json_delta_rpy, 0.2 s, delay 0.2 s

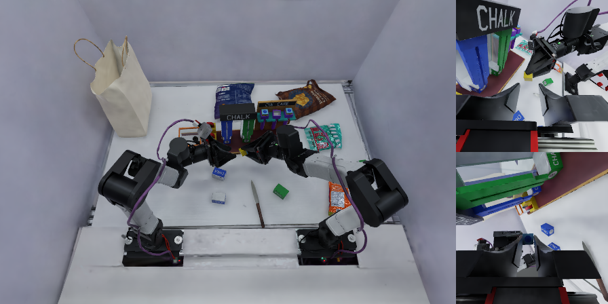R 304 -29 132, 54 66 -52, -36 -37 -85, 24. L 287 32 153, 36 -93 -1, -84 -33 44, 42. Camera -171 40 954, 49 0 -87, -1 -100 0

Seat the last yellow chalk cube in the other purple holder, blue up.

{"right": {"position": {"x": 11.6, "y": -12.4, "z": 9.7}, "rotation": {"roll": -7.0, "pitch": -3.4, "yaw": 0.3}, "grip": 0.12}, "left": {"position": {"x": 0.3, "y": -0.5, "z": 0.1}}}
